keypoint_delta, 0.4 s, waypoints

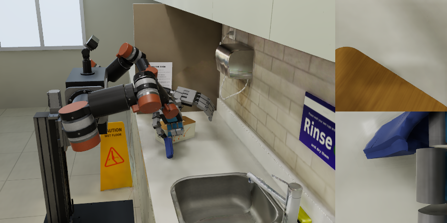R -5 757 1643, 1 75 -66, -73 -44 -51, 0, tips -97 -78 126, -87 -93 122, -50 -87 90, -26 -103 88. L 128 717 1872, 4 92 40, 97 -12 19, 144, tips -104 35 147, -157 205 127, -125 219 128, -95 235 127. Camera 840, 0 34 94, 100 0 0

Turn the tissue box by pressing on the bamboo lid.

R465500512491500499490500500t500500500m500500501 L499500486510499493499500508t500500500i500500500m500500500r500500500
